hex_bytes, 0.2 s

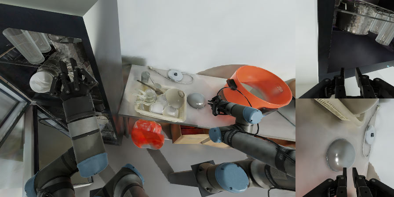R 529 678 460, -11 71 70, -11 -71 70, 16. L -216 260 288, -35 -41 84, -93 22 -29, 27. Camera 838, 8 82 56, 99 -10 0

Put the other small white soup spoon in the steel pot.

800800800800800800D1A99766C6AC7ED9CA7EBB21
